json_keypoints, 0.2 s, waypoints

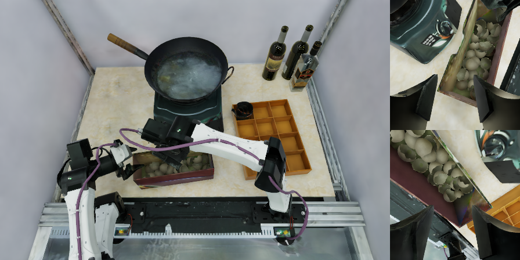R 176 54 183, 32 18 -93, 84 -50 19, 61. L 164 210 184, 50 -78 -37, -87 -47 -19, 61. Camera -154 -25 959, 48 3 -88, 0 -100 -4
{"right": {"points": [137.8, 33.0, 294.6, 142.0, 74.5, 175.0, 210.3, 33.9, 190.7]}, "left": {"points": [103.6, 303.6, 228.6, 128.7, 190.8, 176.9, 198.6, 228.4, 191.9]}}

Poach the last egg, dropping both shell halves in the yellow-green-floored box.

{"right": {"points": [147.9, -8.2, 346.5, 142.0, 31.4, 226.3, 217.5, 6.8, 241.7]}, "left": {"points": [117.2, 313.3, 283.8, 141.2, 199.6, 233.4, 211.5, 236.1, 249.4]}}
